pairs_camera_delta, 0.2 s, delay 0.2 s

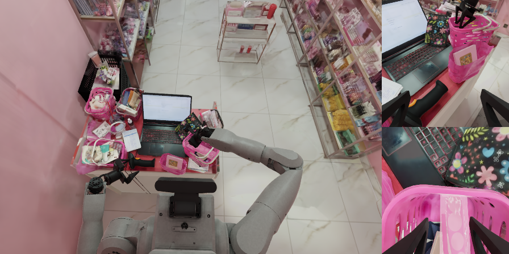R 12 90 1292, -38 24 89, 57 -70 43, 53. L -328 222 1098, 67 -31 67, 65 67 -35, 89. Camera 1318, 2 -48 -88

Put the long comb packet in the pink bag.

R: position x=+3 y=+6 z=+15 rotation rx=-1.0 ry=+1.3 rz=-0.8 | L: position x=+0 y=+0 z=+0 rotation rx=+0.1 ry=+0.1 rz=-0.1
